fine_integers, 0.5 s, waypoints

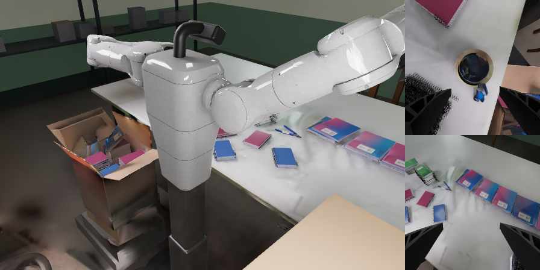R 459 -369 449, 50 31 -81, 52 -85 0, 89. L 280 431 120, 3 -3 -100, -98 -22 -2, 88. Camera -534 -645 779, 58 63 -52, 74 -68 0
45852,-36927,44896,-27312,-7704,-8923,8925,28027,43074,12025,24452,-19578,664,8843

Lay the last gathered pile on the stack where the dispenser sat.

45852,-36922,44888,-27310,-7697,-8911,8980,32431,24521,8632,17550,-24977,558,8980
